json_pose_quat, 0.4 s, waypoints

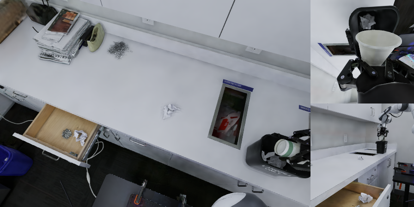R 496 -378 199, 3 41 -91, -100 8 0, 69. Camera 220 33 867, 41 15 -90, 33 -95 -1
{"arm": {"position": [0.496, -0.378, 0.199], "rotation": [0.153, -0.664, 0.717, 0.145], "gripper": 0.069}}

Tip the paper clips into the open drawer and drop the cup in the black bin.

{"arm": {"position": [0.497, -0.377, 0.203], "rotation": [0.153, -0.666, 0.716, 0.143]}}
